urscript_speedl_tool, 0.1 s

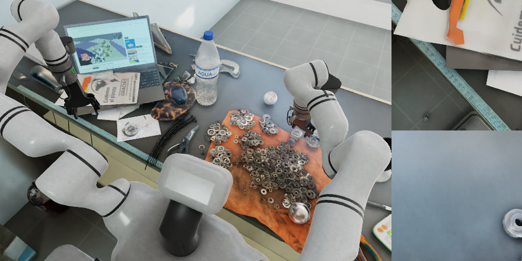R 354 676 529, 29 92 24, 62 1 -78, 46. L -363 609 550, 0 100 0, 96 0 28, 62. Camera 711, 0 79 61, 100 1 0

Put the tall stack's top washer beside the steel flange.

speedl(in_tool([0.000, 0.000, 0.000, 0.00, 0.00, 0.00]), a=5) # right
rq_move(60) # right
speedl(in_tool([0.000, 0.000, 0.000, 0.00, 0.00, 0.00]), a=5) # left
rq_move(0) # left
